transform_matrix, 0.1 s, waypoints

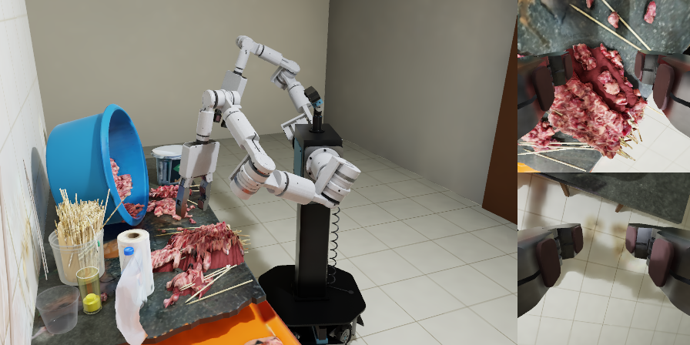R 445 -468 1036, 35 5 -94, 49 -86 13, 72. L 549 351 892, 19 -2 -98, -70 -71 -12, 101. Base. Head 0 30. Camera 389 1983 1640, -6 -94 -34, -100 6 0
right matrix: 0.802 0.486 0.347 0.445 0.501 -0.864 0.052 -0.468 0.325 0.132 -0.936 1.036; gripper: 0.072
left matrix: 0.692 -0.696 0.193 0.549 -0.705 -0.708 -0.025 0.351 0.154 -0.119 -0.981 0.892; gripper: 0.101
base: 0.000 0.000 0.000
head: 0.000 0.524

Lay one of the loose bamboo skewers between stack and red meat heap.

right matrix: 0.803 0.487 0.344 0.446 0.501 -0.864 0.051 -0.469 0.322 0.131 -0.937 1.036; gripper: 0.071
left matrix: 0.808 -0.548 0.218 0.539 -0.570 -0.820 0.050 0.392 0.151 -0.165 -0.975 0.899
head: -0.003 0.528
